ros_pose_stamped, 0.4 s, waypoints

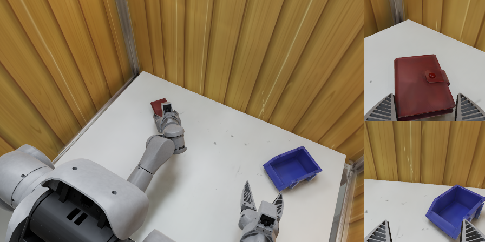R 359 -238 206, 89 10 -45, 13 -99 3, 95. L 557 264 52, 59 53 -61, 67 -74 1, 82. Camera -6 -150 974, 50 29 -81, 50 -87 0
right_pose: {position: {x: 0.3593, y: -0.2381, z: 0.2056}, orientation: {x: -0.850, y: -0.061, z: -0.523, w: 0.022}}
right_gripper: {position: 0.0953}
left_pose: {position: {x: 0.5573, y: 0.2636, z: 0.0519}, orientation: {x: -0.837, y: -0.325, z: -0.412, w: 0.157}}
left_gripper: {position: 0.0821}

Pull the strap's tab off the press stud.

right_pose: {position: {x: 0.3980, y: -0.1941, z: 0.1922}, orientation: {x: -0.871, y: -0.167, z: -0.456, w: 0.073}}
right_gripper: {position: 0.0608}
left_pose: {position: {x: 0.5228, y: 0.2127, z: 0.0559}, orientation: {x: -0.877, y: -0.197, z: -0.427, w: 0.099}}
left_gripper: {position: 0.0676}
